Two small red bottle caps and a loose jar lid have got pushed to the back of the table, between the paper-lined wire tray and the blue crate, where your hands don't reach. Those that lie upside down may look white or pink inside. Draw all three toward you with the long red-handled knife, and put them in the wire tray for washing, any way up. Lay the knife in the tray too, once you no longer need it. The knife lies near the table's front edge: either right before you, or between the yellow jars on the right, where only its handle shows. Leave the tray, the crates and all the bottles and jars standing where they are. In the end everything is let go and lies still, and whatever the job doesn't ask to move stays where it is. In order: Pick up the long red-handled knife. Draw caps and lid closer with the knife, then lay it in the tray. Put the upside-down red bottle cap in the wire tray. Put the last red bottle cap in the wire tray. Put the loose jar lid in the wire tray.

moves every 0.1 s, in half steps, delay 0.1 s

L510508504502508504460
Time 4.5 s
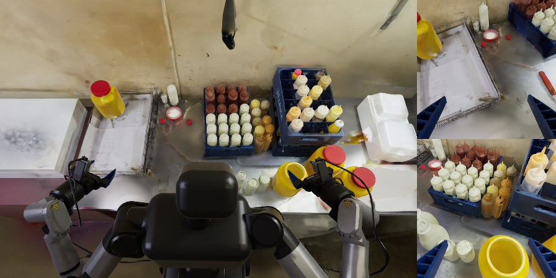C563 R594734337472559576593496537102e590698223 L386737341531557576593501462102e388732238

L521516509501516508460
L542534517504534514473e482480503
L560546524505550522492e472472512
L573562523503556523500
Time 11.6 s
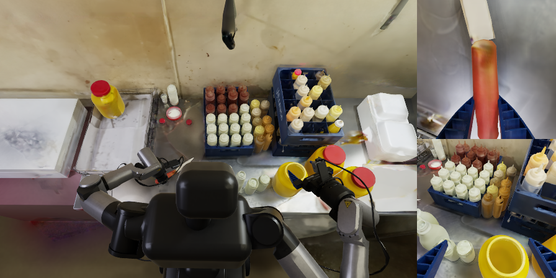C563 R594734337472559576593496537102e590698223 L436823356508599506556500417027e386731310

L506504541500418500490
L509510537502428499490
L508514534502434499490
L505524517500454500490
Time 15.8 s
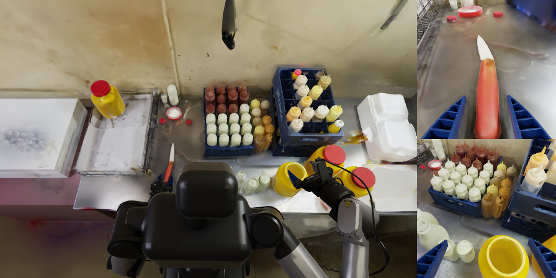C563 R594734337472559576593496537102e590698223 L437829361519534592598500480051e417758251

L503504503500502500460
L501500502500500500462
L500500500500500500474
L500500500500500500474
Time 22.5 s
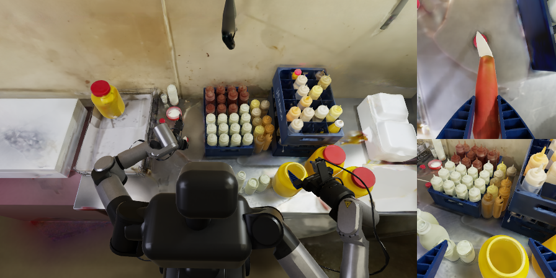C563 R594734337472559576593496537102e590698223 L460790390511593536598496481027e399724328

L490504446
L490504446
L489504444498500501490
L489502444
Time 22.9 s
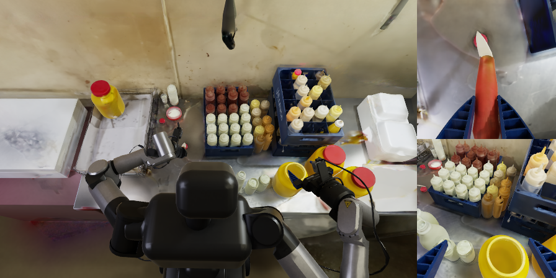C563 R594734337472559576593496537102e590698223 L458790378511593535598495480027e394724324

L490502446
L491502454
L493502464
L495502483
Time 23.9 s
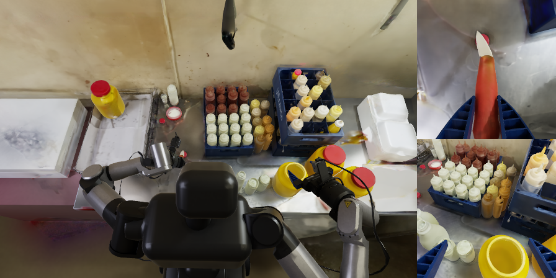C563 R594734337472559576593496537102e590698223 L456790367511593534598496480027e389724320

L496452517500496500490
L491436525502494499490
L471454556502488499490
L455478578502486499490
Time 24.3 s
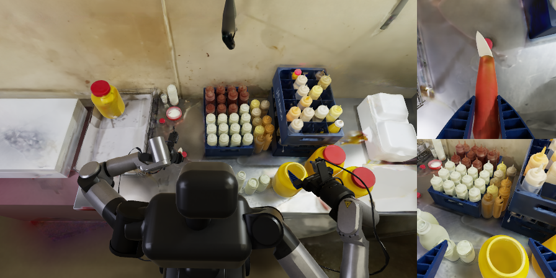C563 R594734337472559576593496537102e590698223 L454782370510594534599496484027e389720322

L441496592503484501490
L440500595502486499490
L439502593502484499490e505480513
L439500593502484499490e512480519
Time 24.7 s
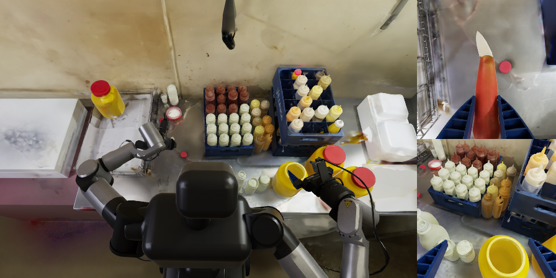C563 R594734337472559576593496537102e590698223 L443781388506593535600496494027e389717323

L443500587502486499490
L449502580502486499490
L470502556500492500490
L482498536500494500490
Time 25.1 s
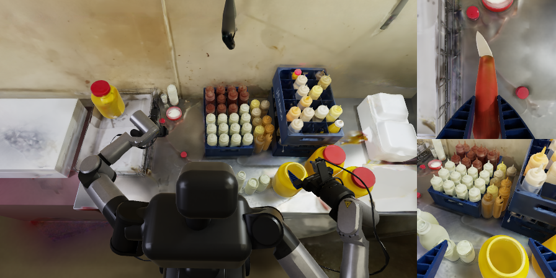C563 R594734337472559576593496537102e590698223 L431781405502593537600496503027e392715327

L498498516
L500500504e499488503
L503500501e496490502
hold
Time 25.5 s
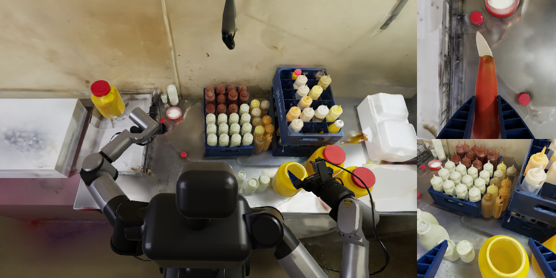C563 R594734337472559576593496537102e590698223 L430781408502593537600496505027e393714329

hold
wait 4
L499502513
L498504527
L496506552500502500490
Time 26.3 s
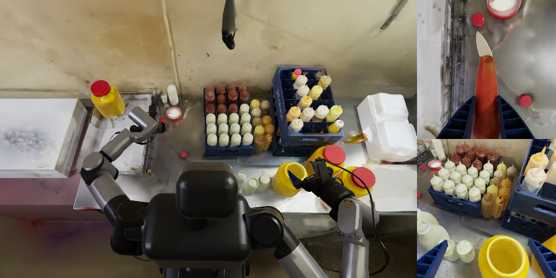C563 R594734337472559576593496537102e590698223 L430781410501593537600496505027e395713330

L494506572
L491508577498500501490
L493510577
L498522551
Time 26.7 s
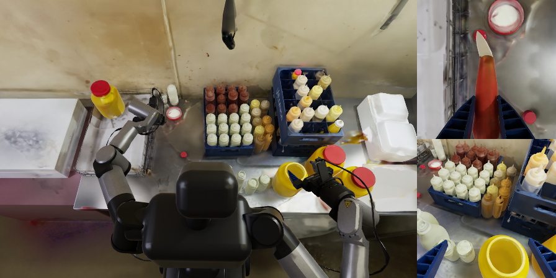C563 R594734337472559576593496537102e590698223 L428783422501593536600497503027e405713336

L500532526
L500536506
L502532499
L503518486
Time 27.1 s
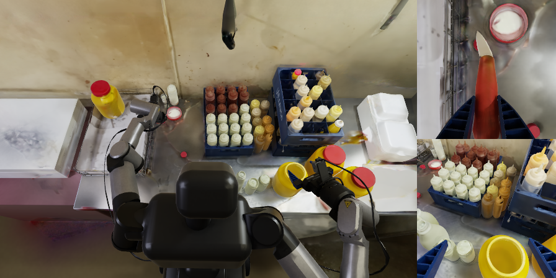C563 R594734337472559576593496537102e590698223 L427789429501593536600497504027e417713340

L502510473
L499502461
L499504452
L501506450
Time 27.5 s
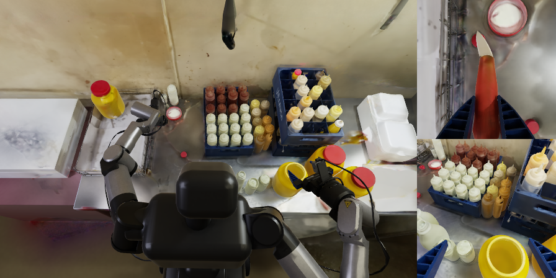C563 R594734337472559576593496537102e590698223 L428790424502593536600496505027e409716337

L501506450
L501504450
L500504448
L502504447
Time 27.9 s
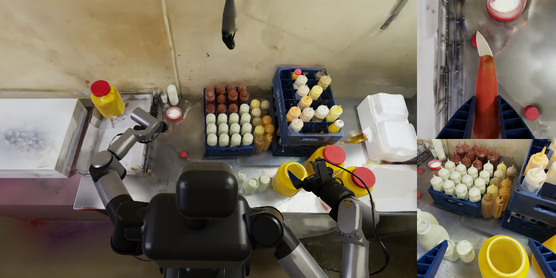C563 R594734337472559576593496537102e590698223 L429791414502593536600497504027e399717331

L502504447
L500504459
L499502468
L499502481
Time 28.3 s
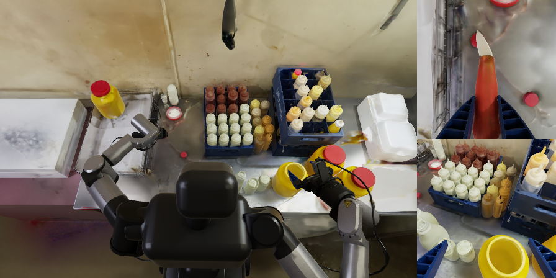C563 R594734337472559576593496537102e590698223 L430791405502593536600497504027e393718327

L497502493
hold
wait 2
L500500485
L501500471
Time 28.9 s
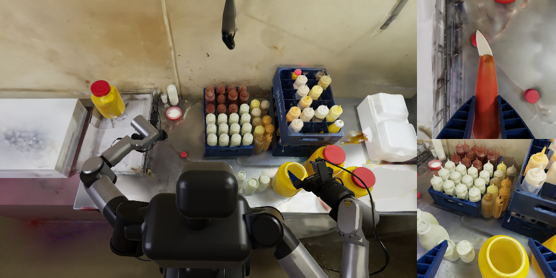C563 R594734337472559576593496537102e590698223 L430791403501593536600497504027e391717325

L503500455
L501500445
L501500441
L501500441
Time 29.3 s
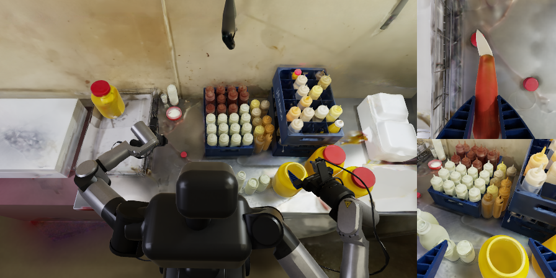C563 R594734337472559576593496537102e590698223 L430791394501593536600497504027e386717321

L502500454
L502500462499500498490e485512476
L500500480e494514485
L501502493
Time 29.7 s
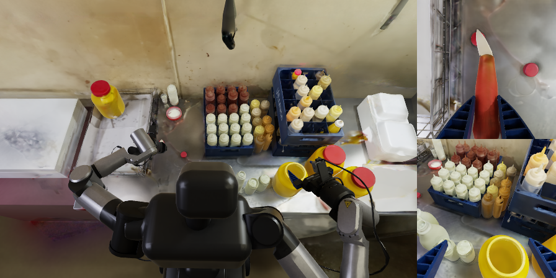C563 R594734337472559576593496537102e590698223 L430791385502593536600496505027e382717316

hold
hold
hold
hold
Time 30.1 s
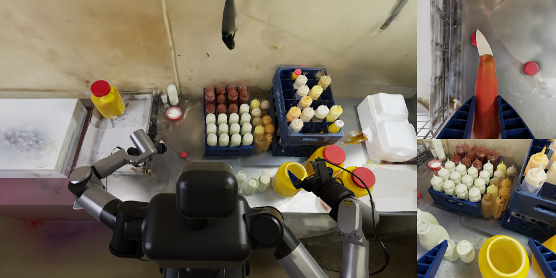C563 R594734337472559576593496537102e590698223 L430791385502593536600496505027e382718316

hold
hold
L501500487
L501500471
L498500453
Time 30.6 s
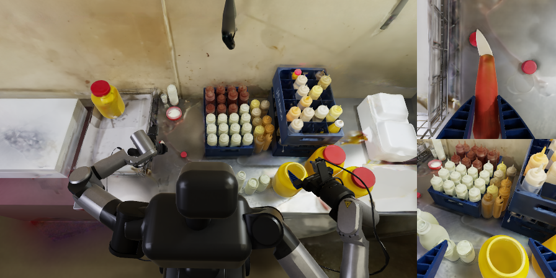C563 R594734337472559576593496537102e590698223 L431791383503593536600496504027e381718315

L496500445
L498502440e483514464
L498502440498498501490e486522462
L502502449
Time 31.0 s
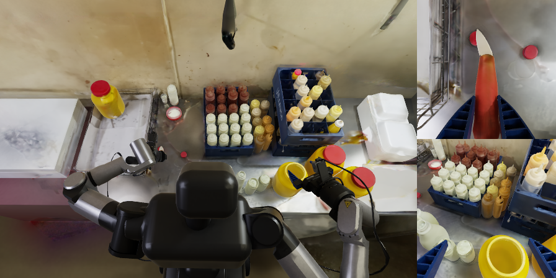C563 R594734337472559576593496537102e590698223 L431791372502593536600496504027e378719309

L501502461
L500500478
L501502491
hold
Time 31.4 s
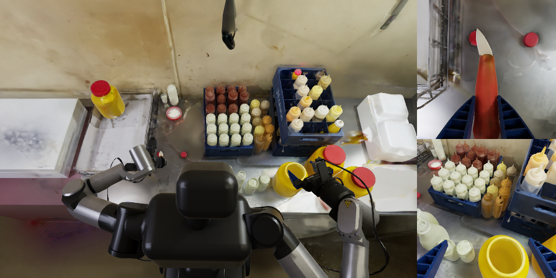C563 R594734337472559576593496537102e590698223 L431791365502593536600496505027e377722304

hold
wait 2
L497486503498502501490
L498472505
L496450528502506499490
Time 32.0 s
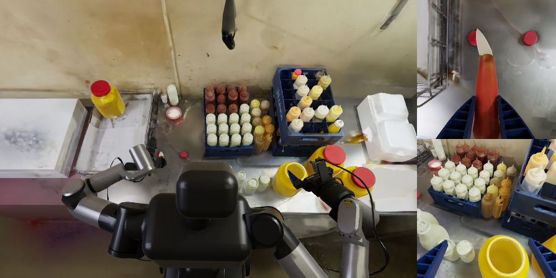C563 R594734337472559576593496537102e590698223 L431790365502594534600496505027e377721305

L497438540504510498490
L502458582504512500490
L510486611504516500490
L516500621504516498490
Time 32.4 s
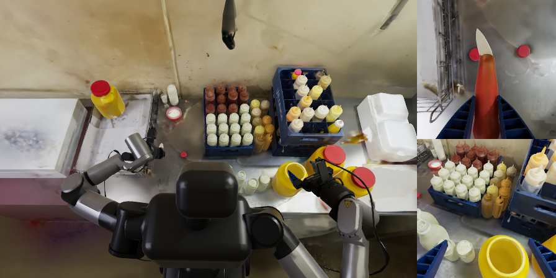C563 R594734337472559576593496537102e590698223 L431781374504593535600496497027e377718309

L516504621502514499490
L517502623502514499490
L517502623503516497490e566486570
L516502615503514497490e568480564
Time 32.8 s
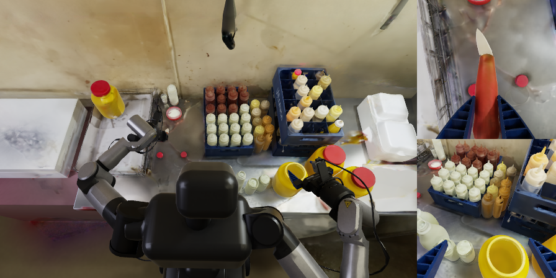C563 R594734337472559576593496537102e590698223 L434783402510593536598496483027e391720324

L511500604503512501490
L511498573502508499490
L509496546501504497490
L502498521
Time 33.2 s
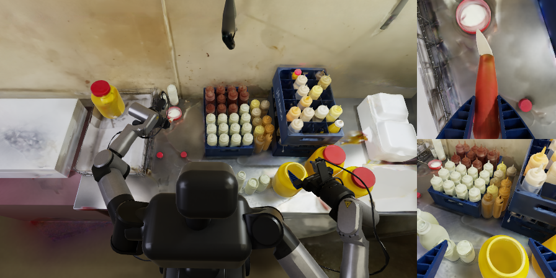C563 R594734337472559576593496537102e590698223 L436783420513592537597496475027e403717334

L503498507
hold
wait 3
L501498513
L500498522498500501490
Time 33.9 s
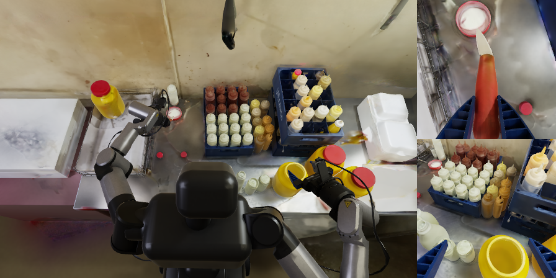C563 R594734337472559576593496537102e590698223 L437783422514592537597495474027e406716336

L502504530496500502490
L501510534
L501522523
L502530510498498501490
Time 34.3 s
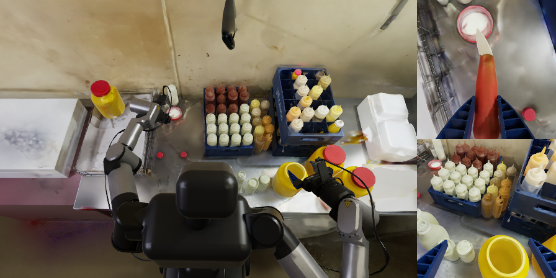C563 R594734337472559576593496537102e590698223 L437785428514593535596496474027e415714340

L501530502
L503522501
L498512486
L500506470
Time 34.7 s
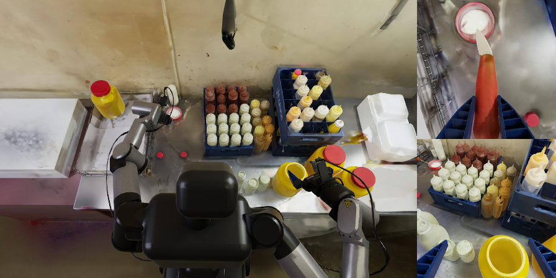C563 R594734337472559576593496537102e590698223 L437790428513593535597496475027e418715340

L493506447
L493506431
L494506424
L494506424
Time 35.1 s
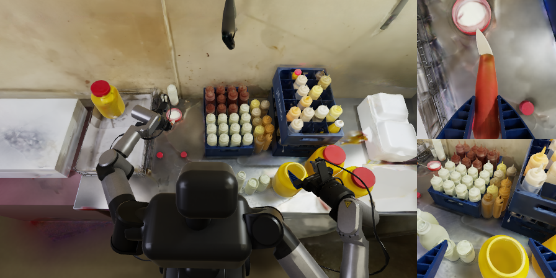C563 R594734337472559576593496537102e590698223 L438790418513593535597495475027e405719333

L495506426
L494506424
L497504425
L495504426
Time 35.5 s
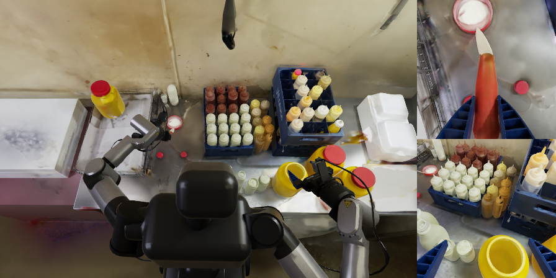C563 R594734337472559576593496537102e590698223 L438791402513593535597495475027e393721325

L495504426
L495504426
L496504428
L496504428
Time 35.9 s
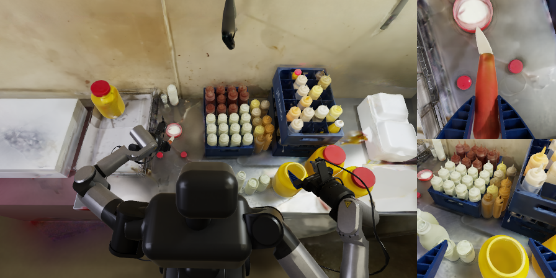C563 R594734337472559576593496537102e590698223 L438791388513593535597495475027e384721317

L497504425
L497504425
L497504425
L495504426
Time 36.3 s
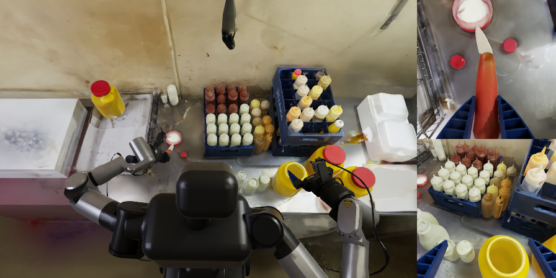C563 R594734337472559576593496537102e590698223 L438792373513593535597495475027e378719309

L495502441
L497502458
L499500481
L497500493
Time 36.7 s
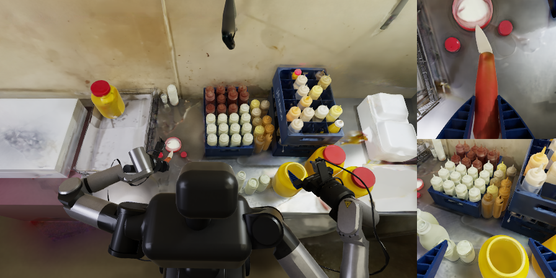C563 R594734337472559576593496537102e590698223 L438792363513593534597496474027e375718304

L496500500
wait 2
L499486498503498501490
L501470497507496501490
L500458504520490500490
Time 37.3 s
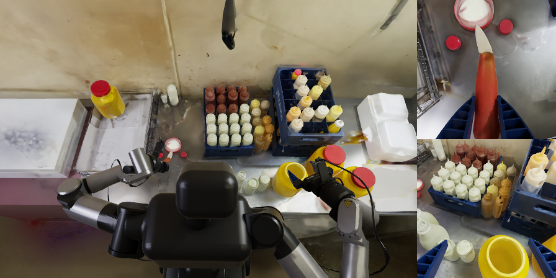C563 R594734337472559576593496537102e590698223 L438791362513593535597496476027e374717303

L493454514532484498490
L479472522540480498490e493544438
L468490531548476499490e509590407
L452506529540476496490
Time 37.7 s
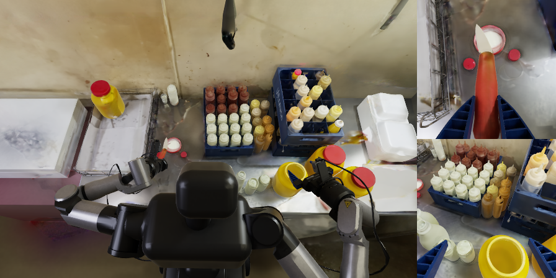C563 R594734337472559576593496537102e590698223 L434782368507579560599501487027e373720295

L439508530531480496490
L412508539522486500490
L398510541514490498490e494496435
L381506546510492502490e491486447
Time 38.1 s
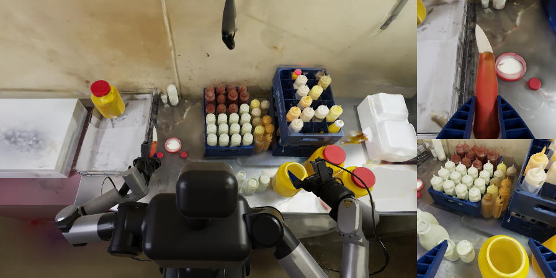C563 R594734337472559576593496537102e590698223 L421783376501565576600500499027e373728279

L378508545506492500490
L377504548507494501490
L375504548505494502490e497492488
L379506547505496502490e502504495
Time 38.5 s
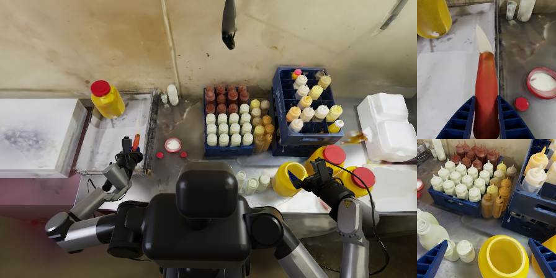C563 R594734337472559576593496537102e590698223 L397784386498560580600500502027e370723274

L379506549506494498490
L385518546497492499490
L391524550489492500490e489466567
L407550548473492498490
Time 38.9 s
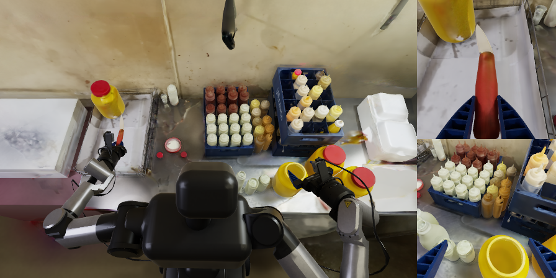C563 R594734337472559576593496537102e590698223 L374788395496561579600499506027e369720279

L421562544464490498490
L451534534477494501490
L472532525484496498490
L478558514480496498490
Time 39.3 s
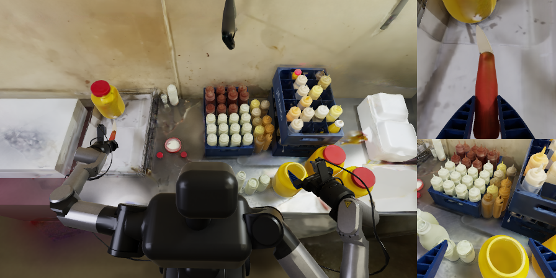C563 R594734337472559576593496537102e590698223 L360798402493575565599500511027e371716297

L486560504488496498490
L501550497
L503554486
L502558480
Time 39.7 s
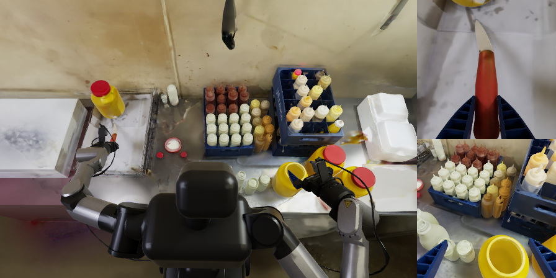C563 R594734337472559576593496537102e590698223 L358809402492579561599500512027e376722303

L503556481
L503558481
L503558481
L504556483
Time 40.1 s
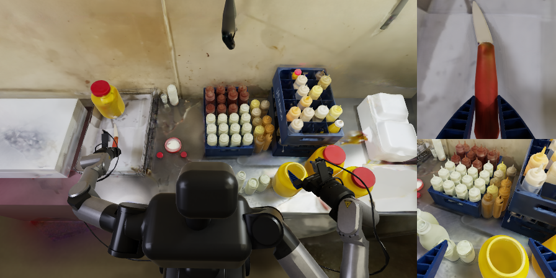C563 R594734337472559576593496537102e590698223 L358820399492579561599501512027e380729304

L503546486
L502536488
L500520494499498498526
L501508497499498498526
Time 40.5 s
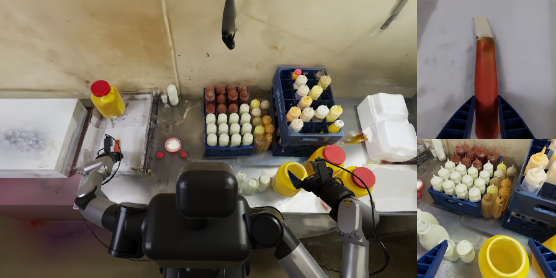C563 R594734337472559576593496537102e590698223 L358828397492580560599500512028e384734305

L501500502500500500521
hold
hold
hold
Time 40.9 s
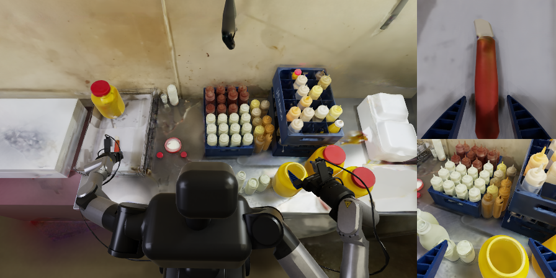C563 R594734337472559576593496537102e590698223 L358828396492580560599500513051e384734304

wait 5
L502482499
L502464499
L500420500
L503390497
L516378497499502503507
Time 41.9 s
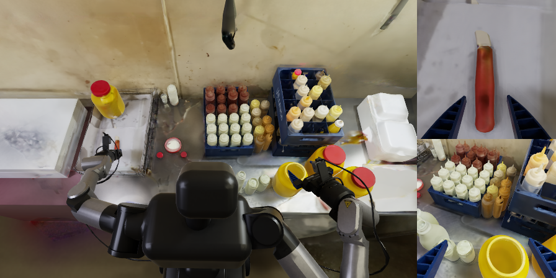C563 R594734337472559576593496537102e590698223 L359817397492580560599499514051e378726301

L534384494496502502507
L574410495494502502500
L602434494493500505500e492482492
L634456493492502506500e508516508
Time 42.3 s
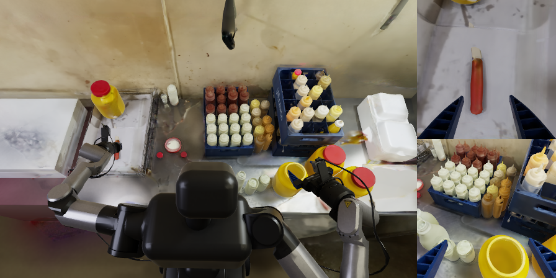C563 R594734337472559576593496537102e590698223 L369797395490582557599502514057e370713297

L643464494493500503500
L651476493490500502500
L647484494489500505500
L648508490489500505500e570580564
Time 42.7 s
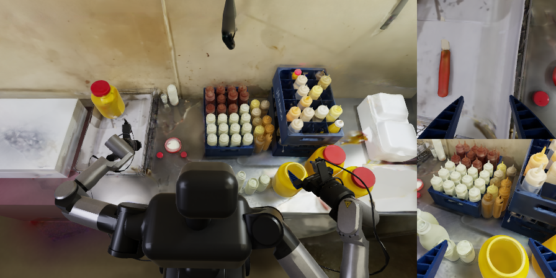C563 R594734337472559576593496537102e590698223 L396791393486586550598507516057e375719303

L646526486487498505500e590586564
L619558484486498504500
L585572495491500504500
L533592495493498503500
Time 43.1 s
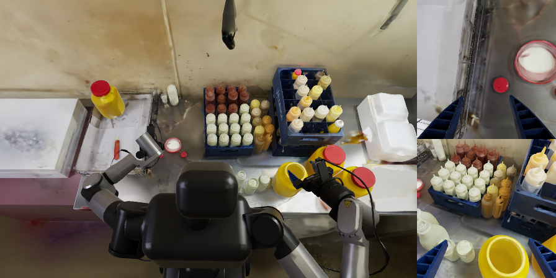C563 R594734337472559576593496537102e590698223 L422799391482589542598513516057e390733314

L505598502
L488576498e527544478
L493550494e523540477
L498524496
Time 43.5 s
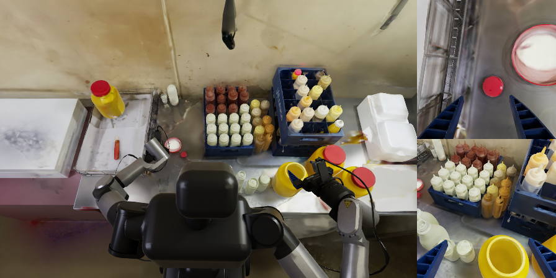C563 R594734337472559576593496537102e590698223 L424815391480589540598515515057e398741314

L497508497
hold
hold
L500514504
L497528508
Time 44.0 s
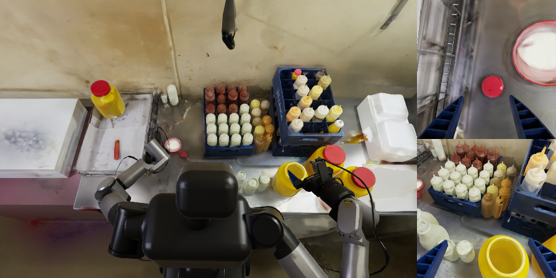C563 R594734337472559576593496537102e590698223 L424817391481590540598514516057e399743312

L498550510
L497562514
L499554509e534524499
L498538505e528520495
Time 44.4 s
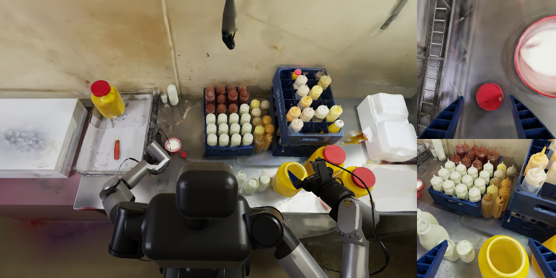C563 R594734337472559576593496537102e590698223 L423827393481590540598514516057e403745313

L500520500499498498460
L497506499499498498460
L500500500500500500460
L499502498500500500463
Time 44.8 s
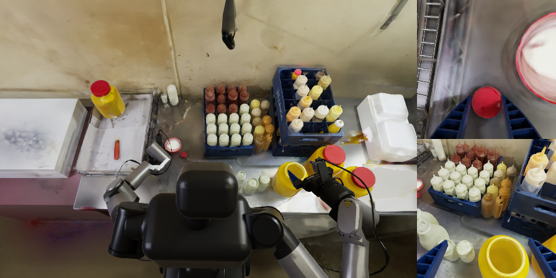C563 R594734337472559576593496537102e590698223 L423831394481590540598514516038e406748312

L499502498500500500463
L499500498500500500463
L503484497
L504470494
L505442491
